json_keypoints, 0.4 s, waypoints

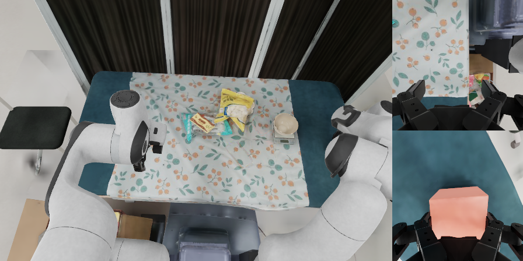R 528 -624 51, 0 0 -100, -51 -86 0, 66. L 325 241 295, -4 1 -100, -100 4 4, 85. Camera -20 57 1113, 49 1 -87, 4 -100 1
{"right": {"points": [527.4, -624.4, 170.7, 549.5, -587.3, 50.8, 505.6, -660.9, 50.6]}, "left": {"points": [329.7, 239.6, 414.5, 273.0, 243.5, 296.5, 377.8, 239.2, 292.7]}}

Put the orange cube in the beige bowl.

{"right": {"points": [526.0, -623.5, 171.8, 537.4, -603.7, 51.8, 514.0, -642.8, 51.8]}}
